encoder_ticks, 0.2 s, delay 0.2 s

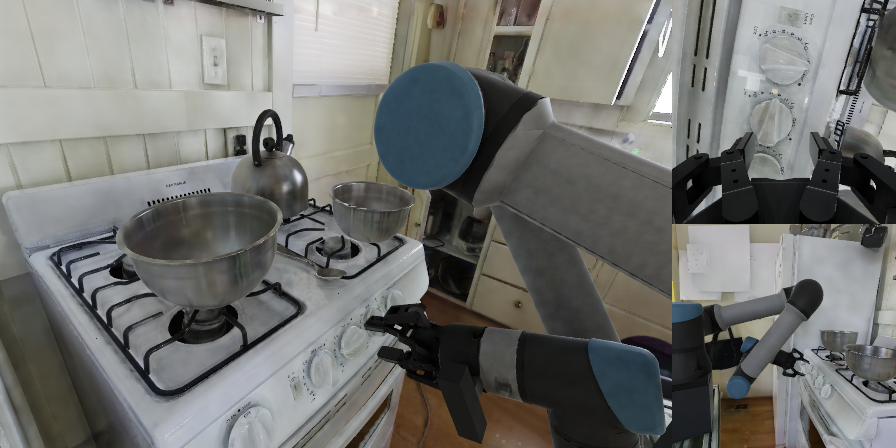R joints -199 -15 142 -284 -89 -103, 462 -10 -22, 88 -27 -40, 43 9 90, 50. Camera 406 381 340, 31 -86 -41, -93 -37 6
-214,1872,3669,-1179,1038,876,50

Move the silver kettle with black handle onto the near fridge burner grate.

-216,1786,3717,-1117,1037,897,50
